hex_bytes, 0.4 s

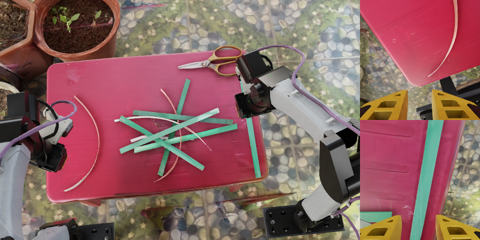R 198 960 333, -2 99 11, 97 -1 26, 28. L -316 881 172, 0 100 0, 94 0 -33, 18. Camera 1013, 0 95 30, 100 0 0

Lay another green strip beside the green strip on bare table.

86B6257AF8387CF46FB0E800800800800800800CD6
